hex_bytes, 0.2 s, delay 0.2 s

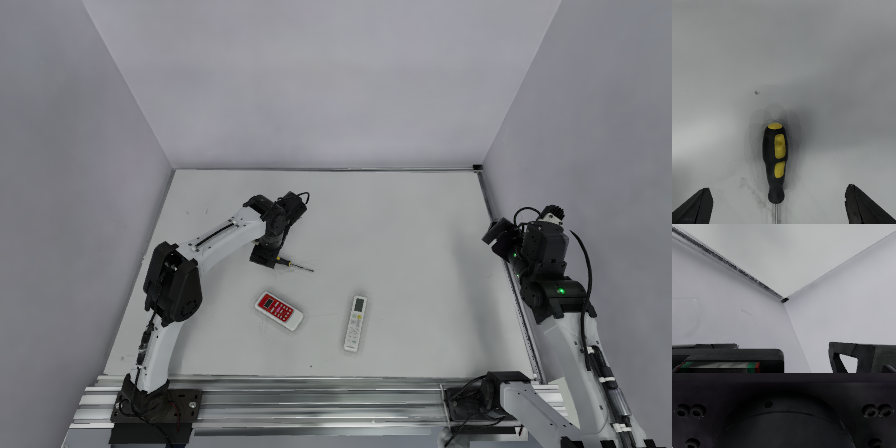R 407 685 433, 22 51 83, -83 -36 44, 96. L -188 879 507, -21 95 22, 30 -15 94, 84. Camera 964, 0 83 56, 100 0 0

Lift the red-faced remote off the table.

8008008008008008000007DD7D57E37877D29AD1C4
